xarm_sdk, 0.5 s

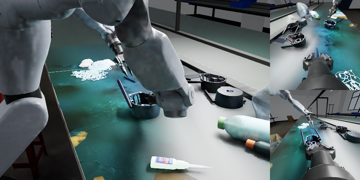R 456 -142 85, 24 88 -42, 96 -27 0, 0. L 516 335 30, 17 -68 -71, -97 -23 0, 28. Camera 26 -1044 509, 33 87 -36, 94 -35 0
right.set_servo_cartesian([455.7, -141.5, 85.2, 179.9, -65.3, 74.6])
right.set_gripper_position(0)
left.set_servo_cartesian([516.5, 335.2, 30.3, -179.7, -44.6, -76.8])
left.set_gripper_position(266)

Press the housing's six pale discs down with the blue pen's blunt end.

right.set_servo_cartesian([456.2, -141.9, 85.3, 179.9, -65.2, 74.5])
left.set_servo_cartesian([519.8, 319.4, 27.2, -179.8, -44.9, -76.3])
left.set_gripper_position(252)
